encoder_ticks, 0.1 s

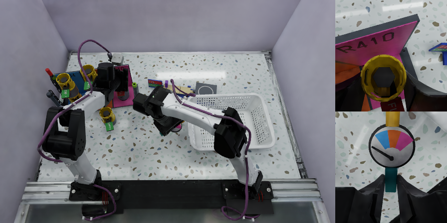R joints 58 123 112 -88 19 116, 223 20 116, 19 -28 -94, -82 -57 0, 18. L joints -9 99 60 7 -1 0, 473 231 115, 83 -12 -54, -14 -99 1, 56. Camera -165 19 967, 49 -1 -87, -1 -100 0
2713,3443,3326,1047,2269,3364,18,1945,3176,2734,2124,2038,2042,56

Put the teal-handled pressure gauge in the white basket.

2679,3339,3253,1031,2275,3318,0,1945,3159,2707,2120,2039,2043,42
